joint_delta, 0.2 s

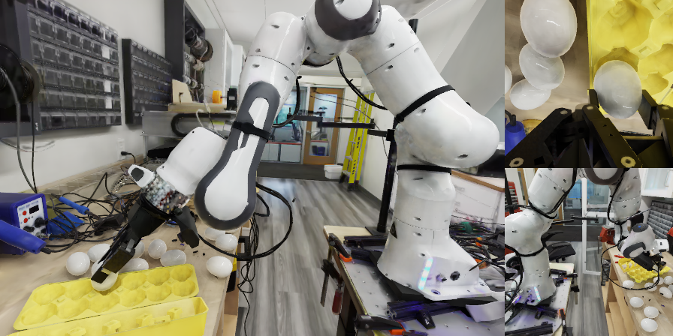R joints -6 36 17 -126 -2 200 -16, 668 147 72, 58 23 -78, -37 93 -1, 43. Camera 368 566 383, 5 -98 -21, -100 -6 5

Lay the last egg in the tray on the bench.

R455388536459513360525470
